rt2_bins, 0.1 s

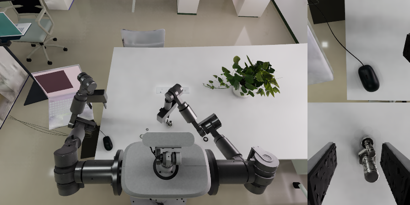R 437 -47 96, 3 0 -100, 77 -64 2, 41. L 474 428 209, 0 1 -100, 3 -100 -1, 94. Camera -126 45 1249, 52 0 -85, 0 -100 0

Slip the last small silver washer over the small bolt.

0 122 151 118 130 127 142 143 128 128 128 128 128 128 0
